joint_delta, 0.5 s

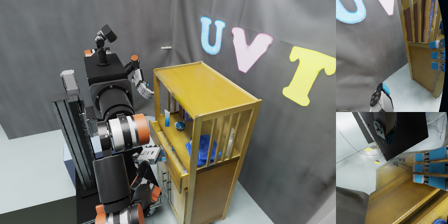R joints 89 -47 19 99 -133 -25 -44, 142 -245 105, 11 -17 -98, -92 -39 -3, 75, tips -100 -53 143, -123 -145 145, -94 -159 142, -66 -176 139. L joints -92 -53 -124 93 -101 -130 -27, 380 477 257, 93 0 -38, 0 -100 0, 144, tips -105 36 147, -157 205 127, -127 221 126, -94 234 127. Camera -69 -1056 1076, 31 76 -56, 93 -38 0

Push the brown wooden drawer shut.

R555498497491511524533502t500499500i500501500m500501500r500499500 L500500500500500500500501t500500500
